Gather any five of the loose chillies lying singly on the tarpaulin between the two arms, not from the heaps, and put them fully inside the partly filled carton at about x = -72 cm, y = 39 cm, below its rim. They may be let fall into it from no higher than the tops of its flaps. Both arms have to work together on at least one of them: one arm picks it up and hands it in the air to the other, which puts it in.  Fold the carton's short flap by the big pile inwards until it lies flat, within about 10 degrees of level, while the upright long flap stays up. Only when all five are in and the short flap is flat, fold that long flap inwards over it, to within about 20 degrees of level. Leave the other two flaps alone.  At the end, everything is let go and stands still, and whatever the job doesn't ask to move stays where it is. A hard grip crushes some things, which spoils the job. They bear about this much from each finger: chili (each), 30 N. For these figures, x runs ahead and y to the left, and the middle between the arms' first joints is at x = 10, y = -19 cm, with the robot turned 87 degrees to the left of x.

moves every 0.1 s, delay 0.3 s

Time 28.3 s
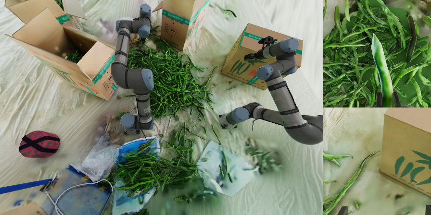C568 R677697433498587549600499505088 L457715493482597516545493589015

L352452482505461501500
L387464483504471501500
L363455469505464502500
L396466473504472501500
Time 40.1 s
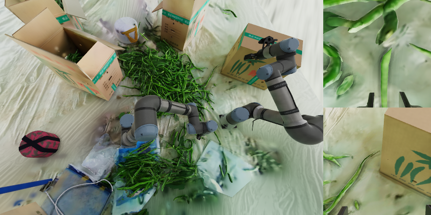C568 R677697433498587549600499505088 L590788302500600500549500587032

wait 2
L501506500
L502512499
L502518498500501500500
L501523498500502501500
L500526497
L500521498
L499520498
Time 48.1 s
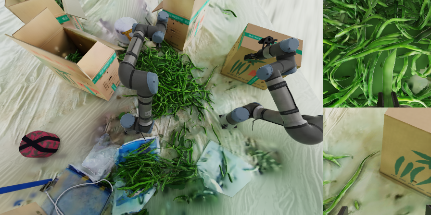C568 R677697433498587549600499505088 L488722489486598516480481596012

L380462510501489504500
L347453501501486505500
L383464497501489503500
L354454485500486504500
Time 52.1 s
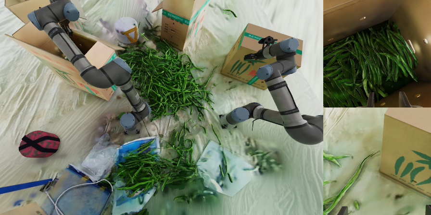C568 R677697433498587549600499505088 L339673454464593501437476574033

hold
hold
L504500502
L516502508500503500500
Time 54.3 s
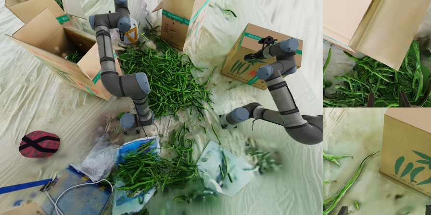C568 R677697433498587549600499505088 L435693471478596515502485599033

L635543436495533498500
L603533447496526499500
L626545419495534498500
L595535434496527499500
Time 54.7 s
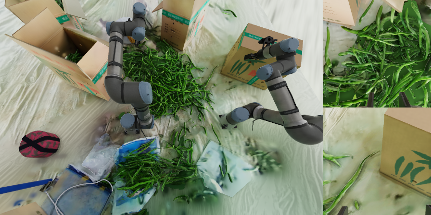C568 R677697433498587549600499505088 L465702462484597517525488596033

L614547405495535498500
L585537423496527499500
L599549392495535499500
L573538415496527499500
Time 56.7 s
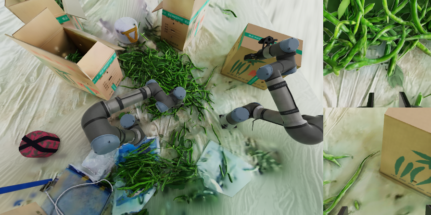C568 R677697433498587549600499505088 L533754342501600506600498505033

L458544415497527502500
L457541424497525502500
L461535438497521501500
L469526455498516501500
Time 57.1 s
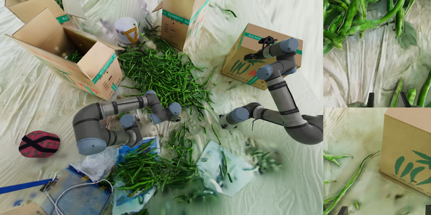C568 R677697433498587549600499505088 L525765319501600502598500482033

L479517471498510500500
L488510483499506500500
L493506491499503500500
L497503495
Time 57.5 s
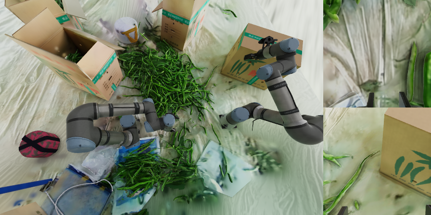C568 R677697433498587549600499505088 L517773305500600501594500466033

L498502498
L499502499
hold
hold
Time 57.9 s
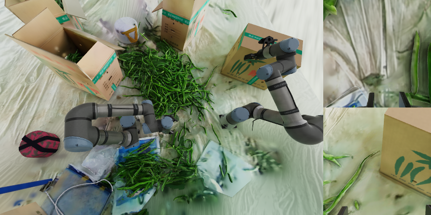C568 R677697433498587549600499505088 L515774303500600500593500464033

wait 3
L506503500
L519511501501501500500
L535523501
L548535500501502500500
L553542500500503500500
L546539499
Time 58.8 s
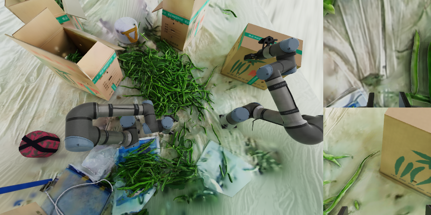C568 R677697433498587549600499505088 L517776303500600500593500463033

L533529499
L520519499
L511510499
L506504499
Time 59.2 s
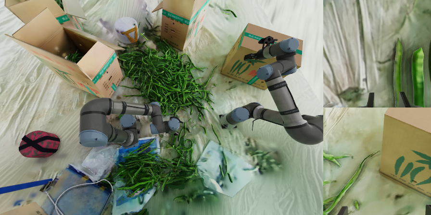C568 R677697433498587549600499505088 L529785303500600500592500461033

L503501500
L502500500
hold
hold
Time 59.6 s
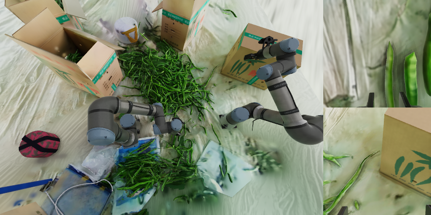C568 R677697433498587549600499505088 L531788303500600500592500461033

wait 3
L500506499500499500493
L501512498500499500493
L501518497500498500493
L500522496
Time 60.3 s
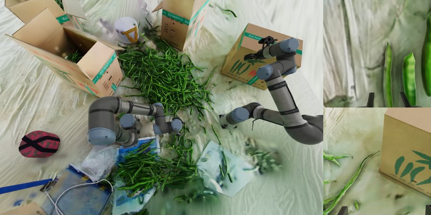C568 R677697433498587549600499505088 L532788303500600500592500461033

L500524496500497500500
L500525496
L501525496500497500500
L500524497
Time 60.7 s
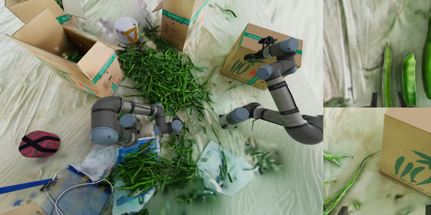C568 R677697433498587549600499505088 L532792302500600500593500462025

L500523498
L499522498
L499520499
L499518499
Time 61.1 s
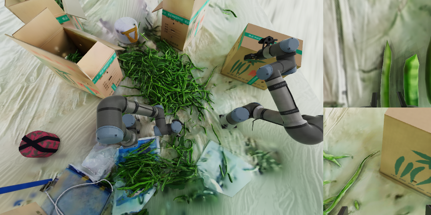C568 R677697433498587549600499505088 L533797301500600500593500464025

L499514500
L499511500
L499508500
L499506500
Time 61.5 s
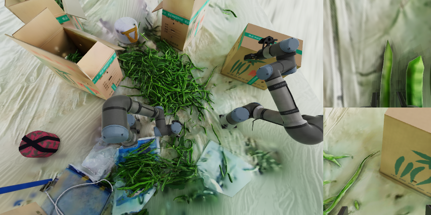C568 R677697433498587549600499505088 L533802301500600500594499465025

L498504500500500501489
L498503500500500501489
L498502500500500501489
L499502500
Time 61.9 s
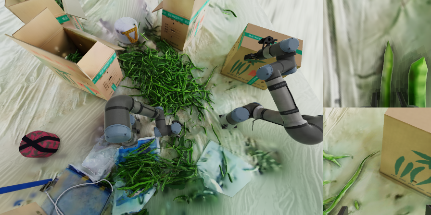C568 R677697433498587549600499505088 L533804301500600500594500465025

L499501500500500500495
hold
L500494500
L500488500
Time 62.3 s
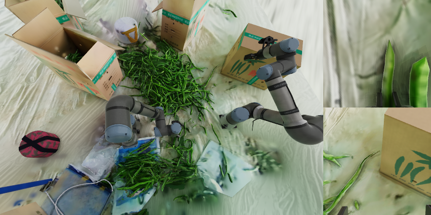C568 R677697433498587549600499505088 L533804301500600500594500465015

L500482500
L501478500
L501476500
L501475500
L501476500
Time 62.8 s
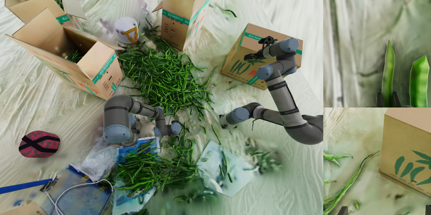C568 R677697433498587549600499505088 L532802301500600500594500465015

L501482500
L501487500
L501492500
L501495500
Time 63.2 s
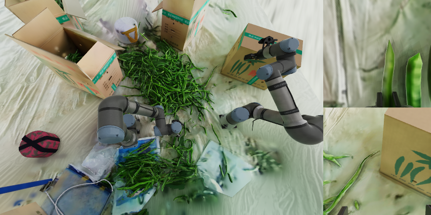C568 R677697433498587549600499505088 L532796301500600500594500465015

L501497501
L501498501
L501498501
hold
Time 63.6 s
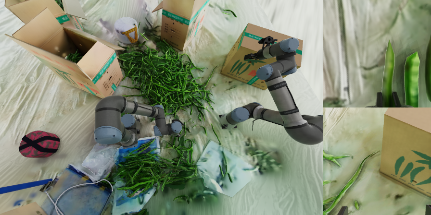C568 R677697433498587549600499505088 L532795301500600500594500465015

hold
hold
hold
hold
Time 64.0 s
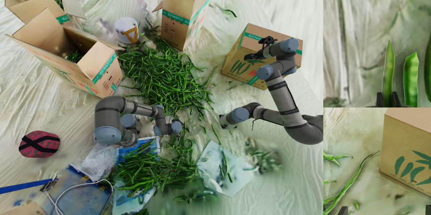C568 R677697433498587549600499505088 L532794301500600500594500465015

L502500502500499500500
L508497510501497500500
L517492522501493500500
L527486539502488500500
L537478559502482499500
L545471580503477499500
L548463603503472498500
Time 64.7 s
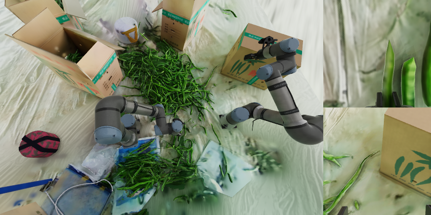C568 R677697433498587549600499505088 L535793304500600500595500468015

L548456625504468498500
L535464603503474499500
L529459620504471499500
L519453638504467499500
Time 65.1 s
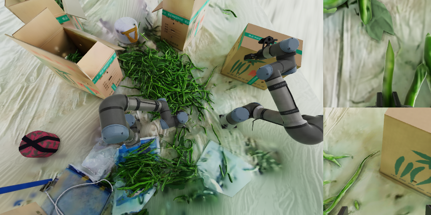C568 R677697433498587549600499505088 L546785325501600503599499487015

L512462614503473499500
L501453637504469499500
L497465603503477499500
L483455629504471499500
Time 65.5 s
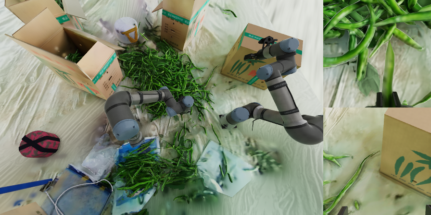C568 R677697433498587549600499505088 L554775354501600507599498512015

L484465599503477500500
L466453629504470500500
L470464599503477500500
L448451629504469500500
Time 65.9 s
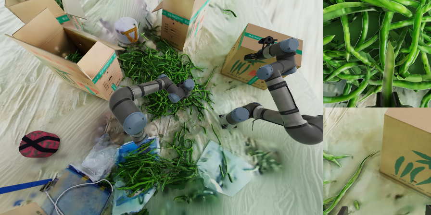C568 R677697433498587549600499505088 L552765383501600510594496534015

L456462599503476500500
L429449626504468500500
L441461596504475500500
L410447620505468500500
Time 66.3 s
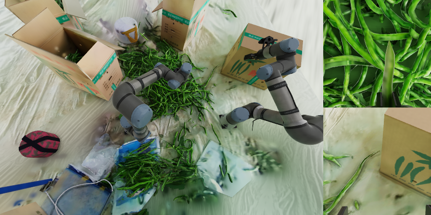C568 R677697433498587549600499505088 L544754411498599513584495554015

L427460590504475500500
L394446609504468501500
L415459581503475501500
L379446595504467501500
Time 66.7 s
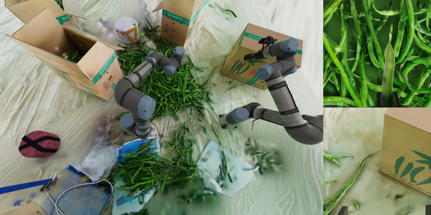C568 R677697433498587549600499505088 L527743437495599516569492572015

L404459571503475501500
L367446580504467502500
L396459558503475501500
L359447562504468502500
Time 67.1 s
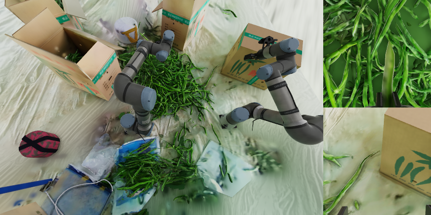C568 R677697433498587549600499505088 L503731459490598517550490586015

L390459544503475501500
L354448544504469502500
L387460530503476502500
L353450526504470502500
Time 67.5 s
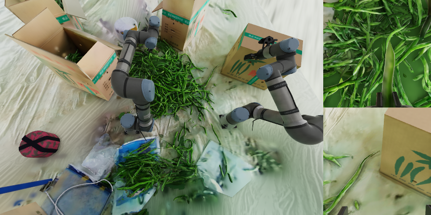C568 R677697433498587549600499505088 L474719475485597517529488595015

L387462516503477502500
L356453508503471502500
L390464503502477502500
L362455493503472502500
